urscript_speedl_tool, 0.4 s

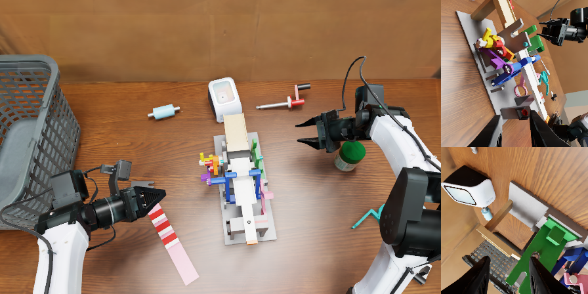R 213 718 435, -74 61 29, 17 59 -79, 35. L -152 670 242, 79 40 46, 55 -80 -24, 24. Camera 866, -1 88 48, 100 1 0

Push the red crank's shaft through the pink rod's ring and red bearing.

speedl(in_tool([0.092, -0.060, 0.018, 0.03, 0.23, -0.02]), a=5) # right
rq_move(160) # right
speedl(in_tool([0.000, 0.000, 0.000, 0.00, 0.00, 0.00]), a=5) # left
rq_move(192) # left
